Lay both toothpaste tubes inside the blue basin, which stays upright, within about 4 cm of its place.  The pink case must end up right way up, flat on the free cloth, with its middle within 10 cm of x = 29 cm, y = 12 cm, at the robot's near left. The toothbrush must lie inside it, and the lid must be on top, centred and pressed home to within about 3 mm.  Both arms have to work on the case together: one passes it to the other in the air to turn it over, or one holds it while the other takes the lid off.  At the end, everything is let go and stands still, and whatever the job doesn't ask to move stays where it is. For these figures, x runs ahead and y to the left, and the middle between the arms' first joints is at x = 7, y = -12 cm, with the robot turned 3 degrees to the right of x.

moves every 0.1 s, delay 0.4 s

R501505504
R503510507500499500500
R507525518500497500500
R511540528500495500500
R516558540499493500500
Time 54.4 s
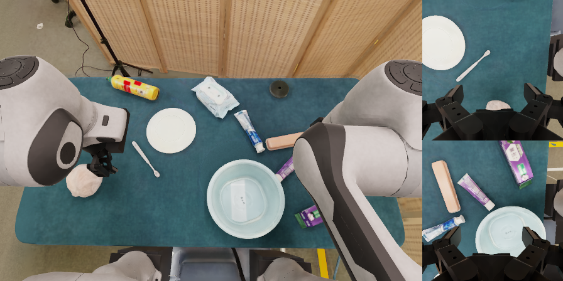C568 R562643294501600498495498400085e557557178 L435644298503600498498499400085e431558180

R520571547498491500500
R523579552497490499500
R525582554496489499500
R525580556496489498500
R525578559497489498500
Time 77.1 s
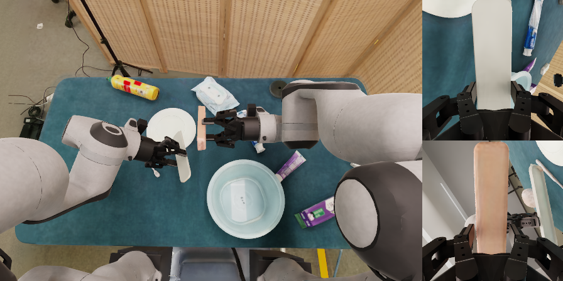C568 R491660324400501499501587450048e561563256 L471686303565576498570440538048e433551229

L493533471502507535490
L495534473502507532490
L496538481500505522490
L497543489499503513490
L499543496497502506490
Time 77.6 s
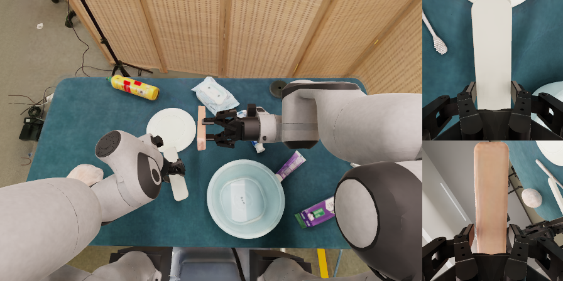C568 R491660324400501499501587450048e561563256 L466699291520598500593481531048e437550223

L503541499495501501490
L505536500494501499490
L506531502495501499490
L505526505496501500490
L506522505496501500490
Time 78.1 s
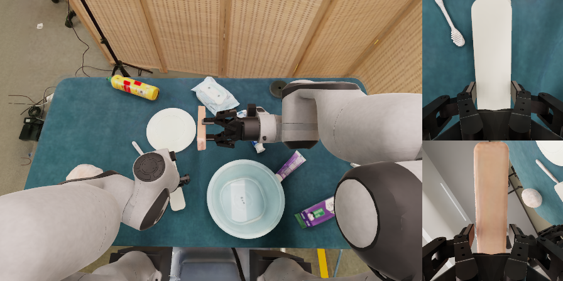C568 R491660324400501499501587450048e561563256 L464709286499600505596500528048e441551229

L507518504496501500490
L507515503497502501490
L505513503497502501490
L505512503497502501490
L504512503497502501490
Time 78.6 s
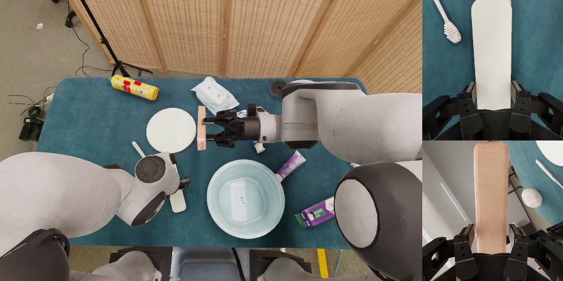C568 R491660324400501499501587450048e561563256 L464714286501600503596499528048e440554240

L504511504497501501490
L503511503497501501490
L502511500497501501490
L500509498497501501490
L499506497
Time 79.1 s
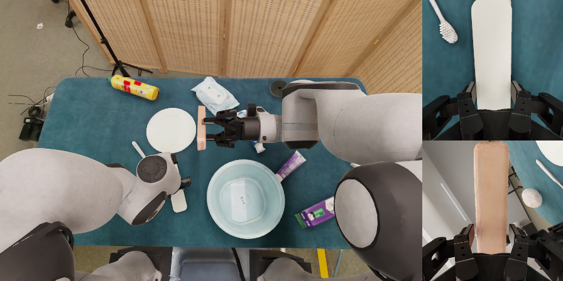C568 R491660324400501499501587450048e561563256 L465715286501600503596498528048e441554242

L500500500500500500490
hold
hold
hold
L500499500500500500517
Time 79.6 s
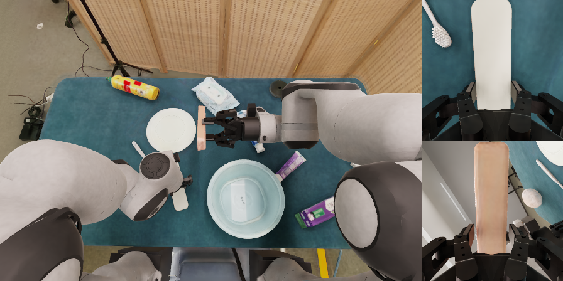C568 R491660324400501499501587450048e561563256 L465716287501600502596499527048e441555245

L500499500500500500517
L500498500500500500517
L500497500500500500509
L499489499
L499481498
L498469503500500495515
L494456509501500491515
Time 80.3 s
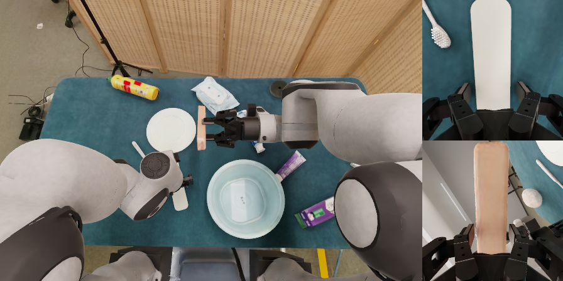C568 R491660324400501499501587450048e561563256 L466716288501600502596499527065e442555245

L493448520501499481515e495482431
L495443528502497471500e488484436
L502440534502496462500e482486446
L509438540502496455500e478490459
L514437545502495450500e476493475
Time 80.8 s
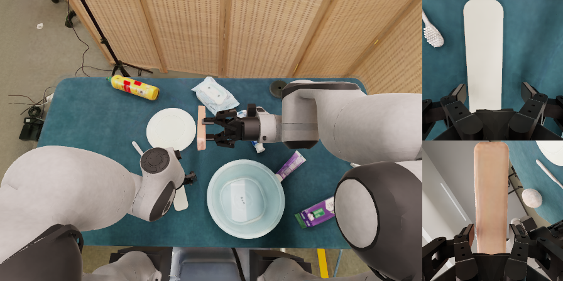C568 R491660324400501499501587450048e561563256 L467713290506600500595495530080e442554241

L515438549503495450500
L512443548504495454500
L509449544503495458500
L510456540501496460500
L511462540500496460500
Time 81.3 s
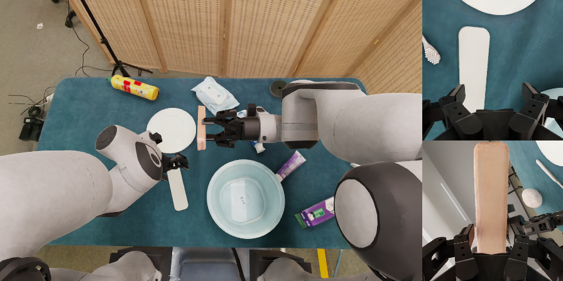C568 R491660324400501499501587450048e561563256 L468698302549587497581456539080e437552234

L511465542499497460500
L510466545499497460500
L509466546499497460500
L508464547500497460500
L512466542501497464500
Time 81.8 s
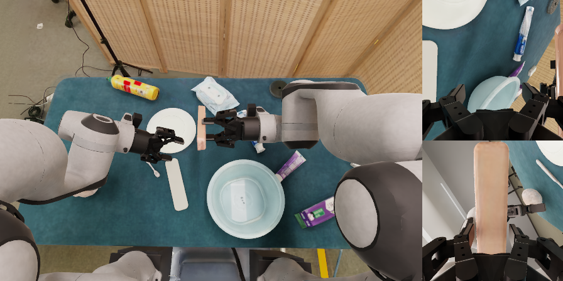C568 R491660324400501499501587450048e561563256 L471680315585553499548425546080e431555243

L515468537502497469500
L523473527504497478500
L529476519506497485500
L527477512507497490500
L522476508507497493500
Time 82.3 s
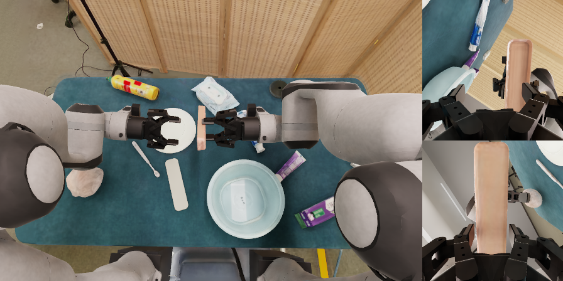C568 R491660324400501499501587450048e561563256 L473672328599513499512417554080e426564262

L513476507507497494500
L507478507507496495500
L504479507507496495500
L504479506507496495500
L504479506507496496500
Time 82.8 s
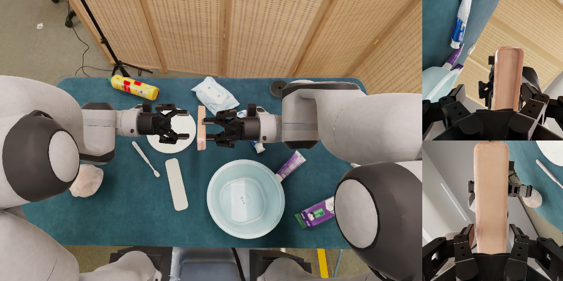C568 R491660324400501499501587450048e561562255 L481671332600504498504417556080e426569269

L504479506507496496500
L503481504506497496500
L502484501505498498500
L500488499503499499500
L498492497
L498496496
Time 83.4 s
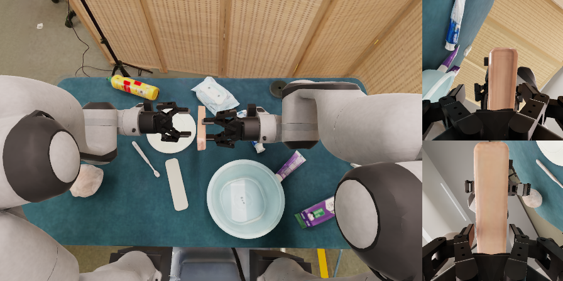C568 R491660323400501499501587450048e561562255 L482669334600501501501415552080e426569268

L498500496
L499502496
L500503498
L501503500
L501502501
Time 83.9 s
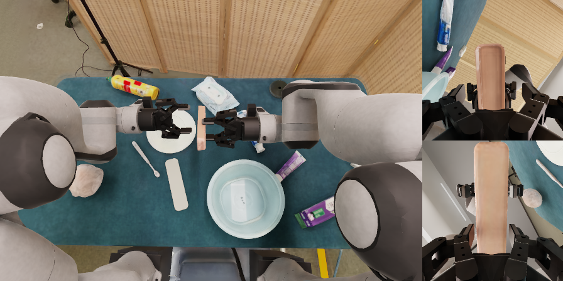C568 R491660323400501499501587450048e561562255 L482665334600500502499413550080e426568267

L501502502
L500502502
L500502502
L500502502
L500502502
L500502502
L500502502
L500502502
L502502502
L503502502
L509502501
L514503501
L519503502
L523503502
L521503501
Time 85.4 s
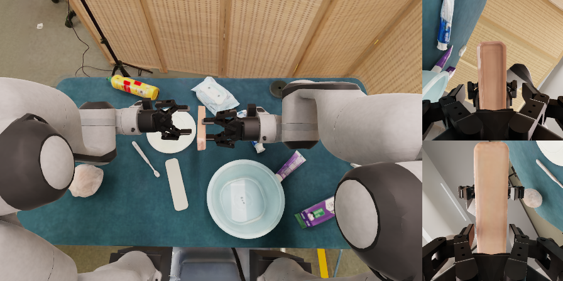C568 R491660323400501499501587450048e561562255 L482665333600500502499413550080e426567266

L517503500
L510503500
L505503500
L502503501499499500460
L502503501499499500460
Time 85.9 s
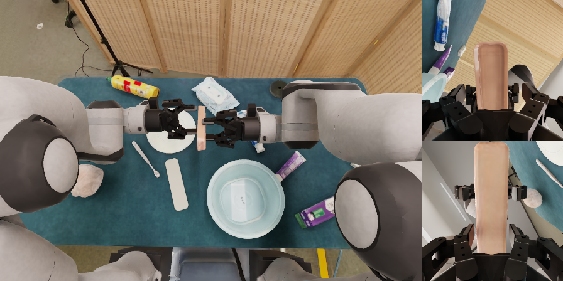C568 R491660323400501499501587450048e561562255 L489665334600500501499413550080e428567266

L502503500499499500460
L502503499499500500471
L502501499499500499486
L502501499500500500487
L502501499500500500487
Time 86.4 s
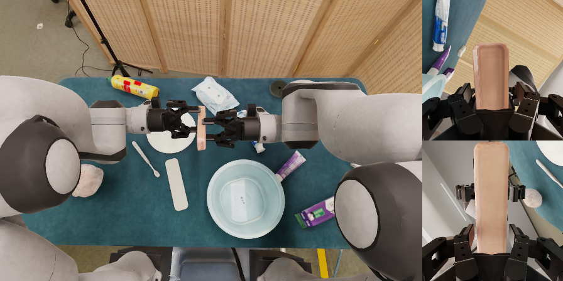C568 R491660324400500500501587450048e561562255 L489666334600500502500413550049e428567267

L502501499
hold
hold
hold
hold
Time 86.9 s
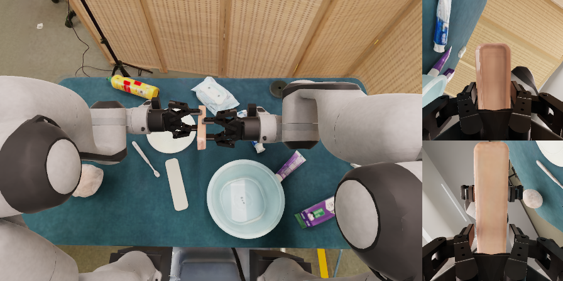C568 R492660324400501500501587450048e561562255 L490666334600500502499413550048e429567267

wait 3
R499500499500500500530
R500500499500500500530
R500500499500500500530 L493500499
R502501500500500500520 L484499500
R513501502500501499508 L466504497500499505490
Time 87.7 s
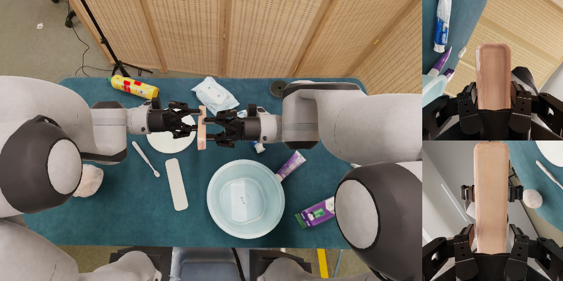C568 R492660324400501500501587450048e561562255 L490666334600500502499413550048e429567267

R522501502 L452508492500499511490
R535503504503500495500 L443516480500500522490
R546505504505500491500 L440520471500500531490
R547508509512499481500 L440518464500500537490
R544511514518498473500 L443513460500499539490
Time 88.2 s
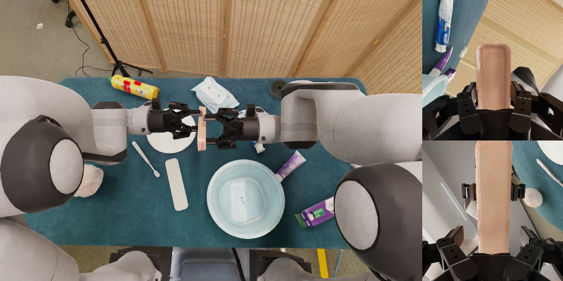C568 R492660323400501499501587450078e561562255 L487668333600503502502414550048e429566265

R537513517521495466500 L445510459499499540490
R532511517523492463500 L446511458499498540490
R529512517522490462500 L446513458499498540490
R528514516522488462500 L445515459500498540490
R528516516520486462500 L445516460500498540490
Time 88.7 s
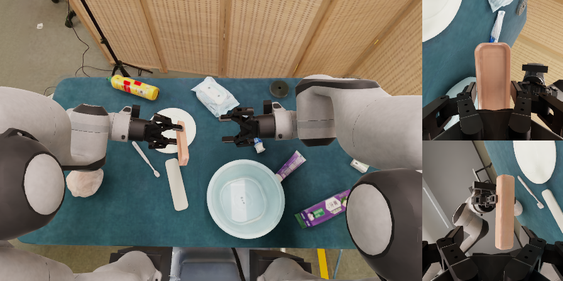C568 R507666327403524500523590462078e562559250 L468682324590544500538422550048e428560254

R529518516518484462500 L445516461500498540490
R530518517516482463500 L446516463501497540490
R530518518514482463500 L447515464502497540490
R529518519511482463500 L447515466503497539490
R529518519509482463500 L448515467503498538490
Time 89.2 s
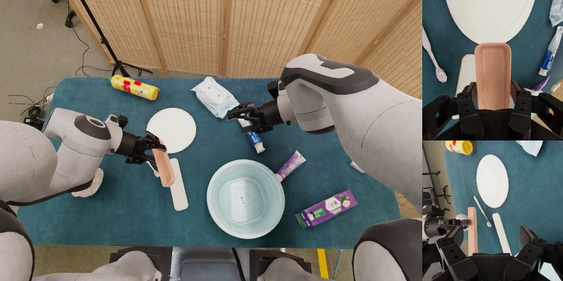C568 R518671332428569500569572494078e558555240 L449693309557582498572451550048e431553237

R528518519507481464500 L456518474504497530490
R528520520505481465500 L464520481504497523490
R523530519503485471500 L475521491504497513490
R520540518501488476500 L483524499503497507490
R514552515499494485500 L489523504502497503490
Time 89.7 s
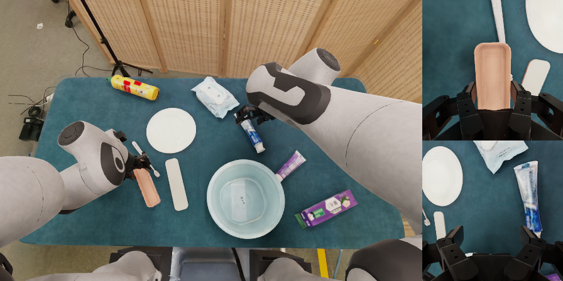C568 R530677338470595500592529526078e555554239 L432703296512599496587492549048e432551230

R511560513498498491500 L493522507502497502490
R508554511498500496500 L495518508501497501490
R507544510498501497500 L495513509501497500490
R506529509499502498500 L494508511502497500490
R505517509 L493503512502497500490
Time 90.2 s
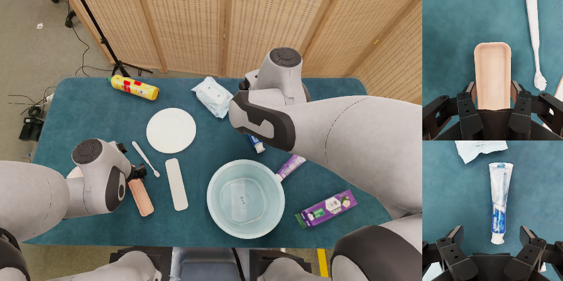C568 R535687340498600502590501543078e553557244 L427711291500600499587500549048e432552235

R505509508 L493502512502497501490
R505507507499502498500 L493502512502497501490
R505507507499502498500 L493502512502497501490
R506508506499502498500 L493502511502497500490
R505509504499502498500 L493502510502497500490
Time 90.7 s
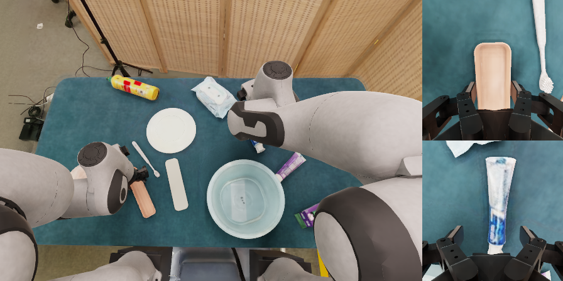C568 R535696341498600501590501543078e553560251 L428714291501600498587500549048e431553240

R503508503 L495502507
R501506502 L498502503
R499503501
hold
R500498500
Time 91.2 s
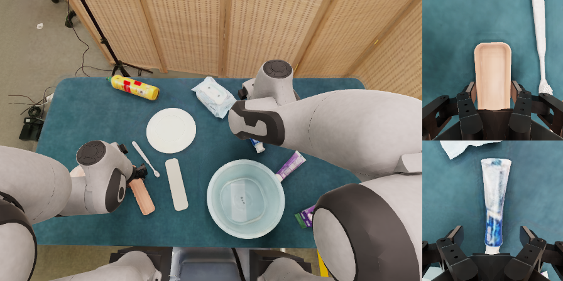C568 R537697343500600501591500542078e553561252 L426714293500600500586500551048e430554241

R501497499
R501497499
R501498498
R501498498
R500498498
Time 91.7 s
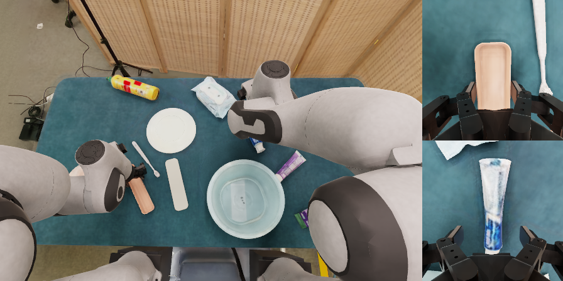C568 R537699343500600501591499542078e552562254 L426714293500600500586500551048e429554242

R500498498
R500498498
R500498498 L501500500500500500525
R500498498 L501499500500500500525
R500498498 L501498500500500500525
R500498498 L501497500500500500516
R500498498 L502493500
R500498498 L502490500
R501498498 L501480499
R501499497 L501470498
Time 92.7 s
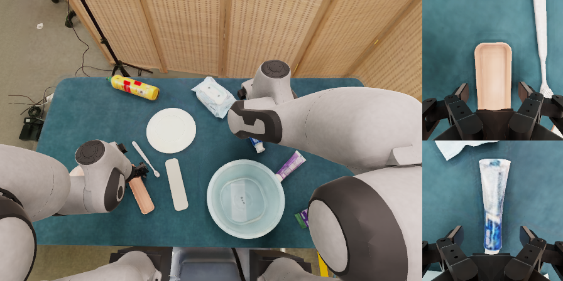C568 R537698343500600501591499542078e552562254 L426714294500600500586500551073e429554242

R500500497 L500458498
R500500498 L499448499
R500500499 L503450518501498500467
R500500500 L508456537501495500467
L513469554501492500467
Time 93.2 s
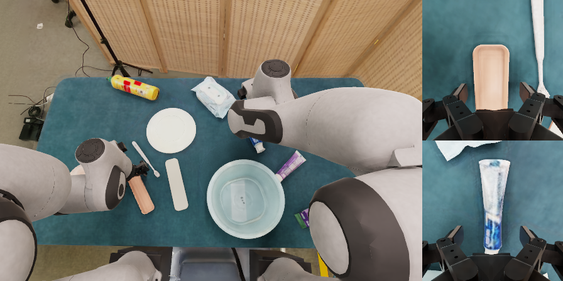C568 R537698343500600501591499542078e552562254 L426712295500600499585500553073e430553240

L517481564500489499482
L515491553498491499500
L511499540497493499500
L506503521496496499500
L504502508496498500500
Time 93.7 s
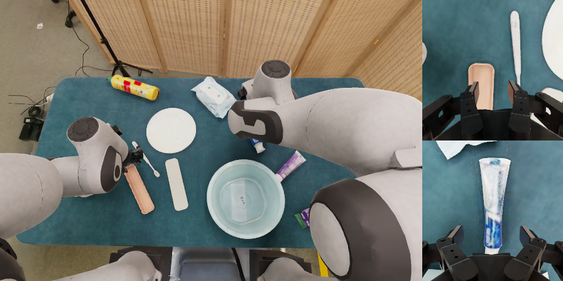C568 R537698343500600501591499542078e552561253 L427699309499600503581499559040e432552233

L502498499497500500500
L501494496
L501491495
L501490495
L501490495
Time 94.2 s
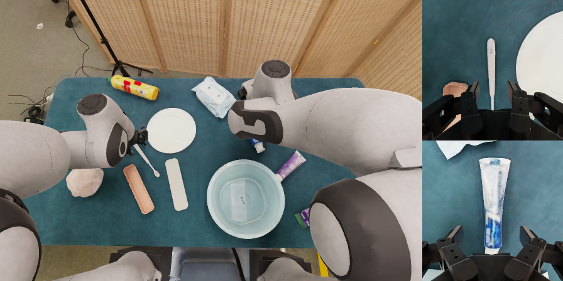C568 R537698343500600501591499542078e552561253 L429701321501600501577498564040e431554242

L501490496
L501491496
L501493497
L500495497
L500499496
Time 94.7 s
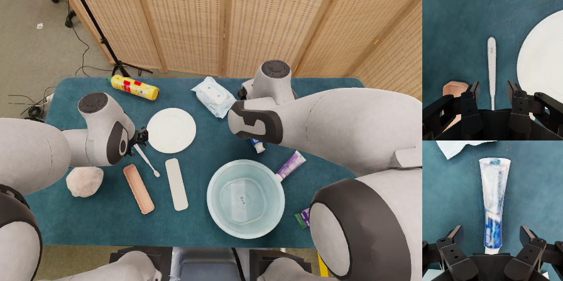C568 R537698343500600501591499542078e552561253 L429701320501600499577500564040e431554242

L500501496
L501503496
L501502498
hold
L501500502
